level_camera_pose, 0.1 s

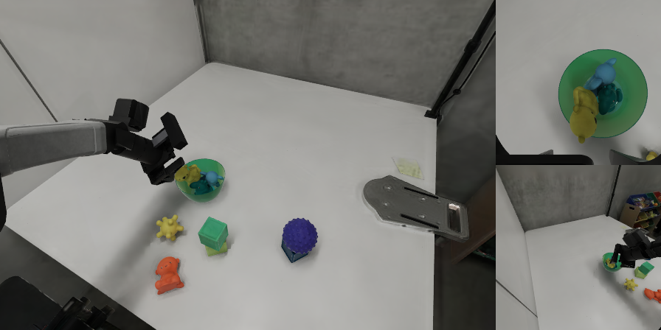R -250 522 491, 37 80 47, 44 30 -85, 67. Camera 668, -2 72 69, 100 3 0
R438631373537580547544530415067

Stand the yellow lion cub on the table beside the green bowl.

R439632374539579547544529415068
